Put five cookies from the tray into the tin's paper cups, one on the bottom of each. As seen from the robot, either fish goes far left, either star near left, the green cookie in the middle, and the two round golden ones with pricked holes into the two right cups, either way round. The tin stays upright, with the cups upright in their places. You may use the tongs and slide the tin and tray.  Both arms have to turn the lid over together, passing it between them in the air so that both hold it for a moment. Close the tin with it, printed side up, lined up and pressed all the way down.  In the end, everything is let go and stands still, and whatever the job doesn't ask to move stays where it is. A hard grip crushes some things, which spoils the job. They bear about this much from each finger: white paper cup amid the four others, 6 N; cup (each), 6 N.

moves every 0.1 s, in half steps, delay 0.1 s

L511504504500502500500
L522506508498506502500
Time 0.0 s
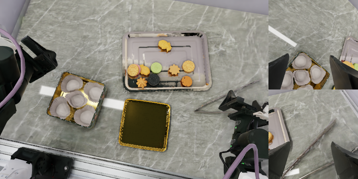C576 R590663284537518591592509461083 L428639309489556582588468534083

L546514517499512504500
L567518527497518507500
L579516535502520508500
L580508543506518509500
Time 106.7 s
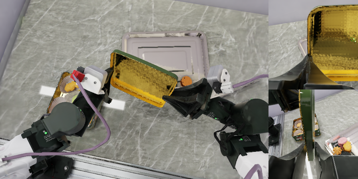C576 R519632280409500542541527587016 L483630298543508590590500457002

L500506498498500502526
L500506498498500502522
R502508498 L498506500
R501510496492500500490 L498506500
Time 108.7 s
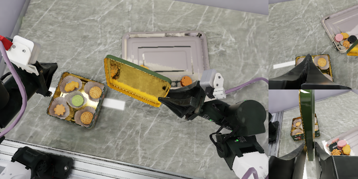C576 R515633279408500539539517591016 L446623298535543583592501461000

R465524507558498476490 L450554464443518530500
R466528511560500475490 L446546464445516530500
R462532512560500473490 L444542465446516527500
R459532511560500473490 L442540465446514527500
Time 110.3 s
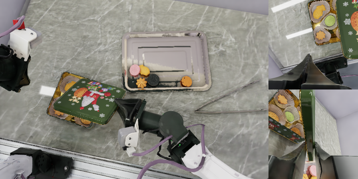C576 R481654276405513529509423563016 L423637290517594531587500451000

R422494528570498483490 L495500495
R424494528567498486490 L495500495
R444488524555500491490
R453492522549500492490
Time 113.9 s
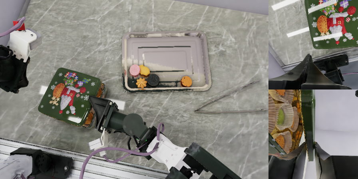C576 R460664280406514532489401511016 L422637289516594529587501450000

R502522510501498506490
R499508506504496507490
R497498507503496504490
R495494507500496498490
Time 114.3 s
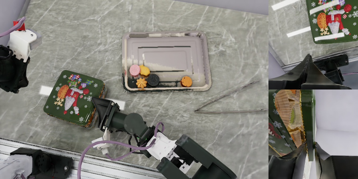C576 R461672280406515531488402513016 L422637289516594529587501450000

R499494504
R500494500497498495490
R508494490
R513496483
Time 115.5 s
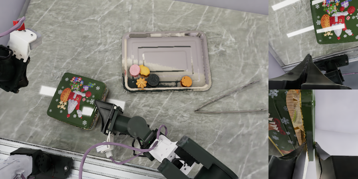C576 R463673278406516531485401507016 L422637289516594529587501450000

R508502490502498500514 L518514496498500500500
R508502490500498500507 L533528493495500503500
R518502488500498500506 L554546487491500504500
R527506484 L565566478485500507500
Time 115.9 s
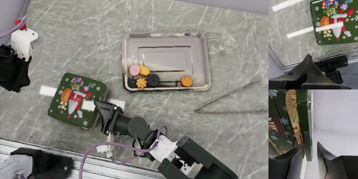C576 R463672278406515531486401505024 L425638290516594530586501450000

R533504483 L566576474484496510500
R524496489 L541558483488492509500
R523482491 L538560486488490511500
R525472495 L540562488488490511500
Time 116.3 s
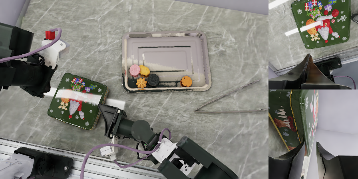C576 R466675275406518531484402507023 L436645287516596523585499447000

R533470493 L551576481486492513500
R530470496 L545566478488494511500
R533458493 L527564484490492510500
R534450489 L514556489494492509500
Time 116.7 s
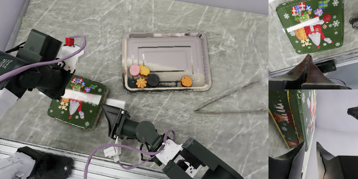C576 R470673274406517531484401506023 L444653285513597518585498447000

R538446488 L510558490496494509500
R534454489 L508558488494496509500
R527478490495498497500 L503544487495498507500
R525500491492498493500 L500540490497498507500
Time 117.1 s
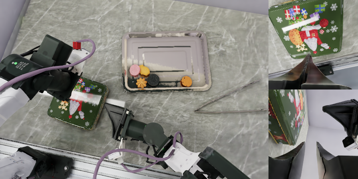C576 R473663274406512532488401502023 L447659285512598517586498449000

R522508489492498491500 L496538489497498507500
R525504491492498491500 L493540487496498509500
R523496493494498493500 L493538487496498509500
R523494493495498495500 L493538487496500509500
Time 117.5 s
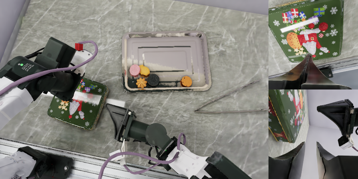C576 R475662273406513531487401503023 L447662286512598517587498450000

R521498494493498495500 L493540485496500509500
R521506492492498493500 L490536484496500509500
R517508492492498493500 L490532484496500509500
R515510493493498495500 L490524484495500507500
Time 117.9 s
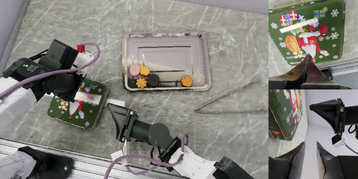C576 R476660273406513532487401503023 L448665286512598517587498450000

R513512493493498495500 L490522484495500507500
R513512493493498495500 L489520484496500509500
R513512495493498495500 L488520482494500509500
R511510496495498497500 L489518484493500508500
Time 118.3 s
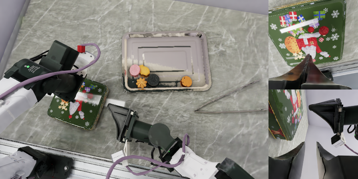C576 R477660272406514531486401503023 L448666286511598517587499450000

R507504496 L492510489497500505500
R502504498 L494506493
R500502498 L497500496
hold
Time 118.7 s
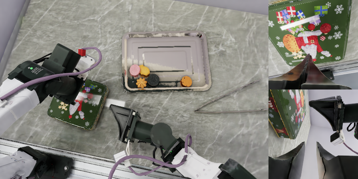C576 R478661272406516530485401505023 L447668284508598515587500450000

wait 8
L503512504
L503528505
L503538505
L503546505
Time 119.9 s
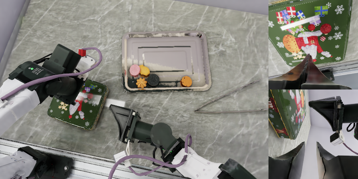C576 R478661272406516530485401505023 L447669284508598516587500450000

L504544507
L504540509
L504536507
L504532507
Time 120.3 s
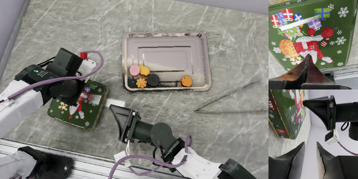C576 R478661272406516530485401505023 L447674284508598515587500450000

L503528505
L503524505
L503520504
L501518504
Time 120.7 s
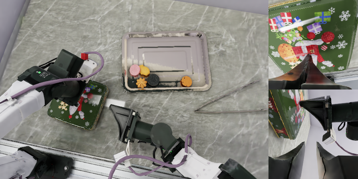C576 R478661272406516530485401505023 L447676284509598516587500450000

L500516502
L500516500
R504492499498500500540 L500494500
R508482498498500500540 L500470500
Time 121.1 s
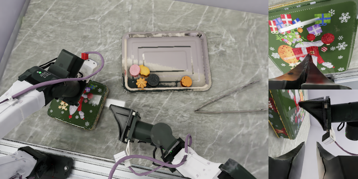C576 R478661272406516530485401505023 L447676285509598517587500450000

R511472496500500498540 L494436501502500500540
R515466493498500498522 L491408504505500497540
R516474490497498496517 L489392508509500496540
R516488489495498495507 L480394504513500493540
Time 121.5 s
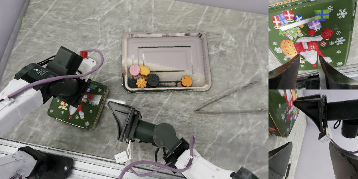C576 R479654272406512531488401502078 L447671285509598516587500450040

R516504489490498492500 L474410501511502494540
R511512485490496492500 L467428497509502494528
R511512485490496492500 L473438497509504494506
R509514486492496491500 L482444500509504494500
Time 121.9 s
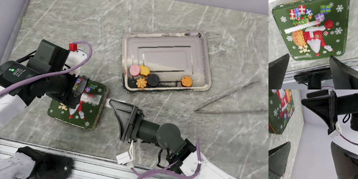C576 R481650272406512532488401502082 L444659285511597523588502452082

R507518486492496491500 L490454502509504494500
R507516486492496493500 L493458504507504492500
R506518489492496493500 L493462506507504492500
R506516489492496493500 L491460506509504492500
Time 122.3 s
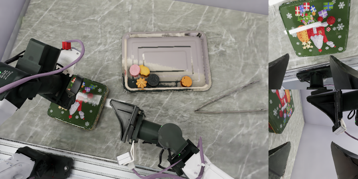C576 R482649272406513532488401503082 L442656285512596525587502451083

R506514489494496493500 L493458506511504492500
R505512487495496495500 L493456506511504492500
R506510489495496495500 L495458507511504492500
R504514489495496495500 L497464507507504492500
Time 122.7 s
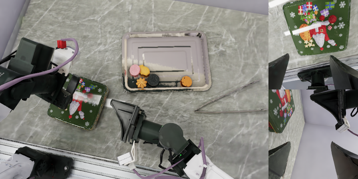C576 R482648272406513532487401503082 L440653285513595527587502451083

R504516489495496495500 L501472504505504495500
R504518489495496495500 L503474504505504495500
R504518489495496495500 L503476504505504495500
R504518489495498495500 L503476505505504495500
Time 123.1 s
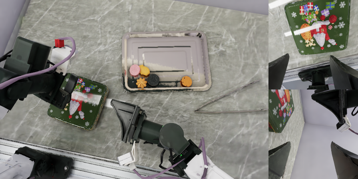C576 R483648272406513531487401503082 L440652285514595528587502451083

R502516489495498495500 L503478505505502495500
R501510494 L500486502
R499504496 L500494500
R497502496
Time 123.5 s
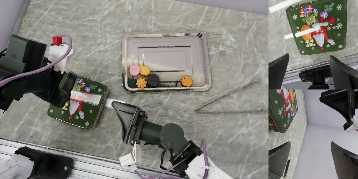C576 R483650271406516531485401506082 L440649286516594530587501450083

hold
hold
hold
hold
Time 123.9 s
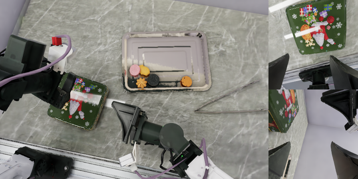C576 R483650271406516530485401506082 L440649286517594530587501450083

hold
hold
hold
hold
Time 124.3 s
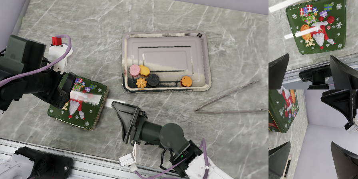C576 R483650271406516530485401506082 L440649286517594530587501450083

hold
hold
hold
hold
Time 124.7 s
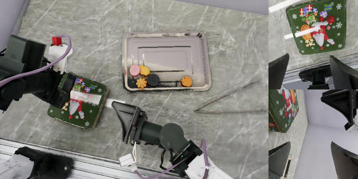C576 R483650271406516530485401506082 L440649286516594530587501450083

hold
hold
hold
hold
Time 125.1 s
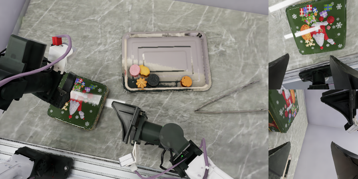C576 R483650271406516530485401506082 L440649286516594530587501450083

done
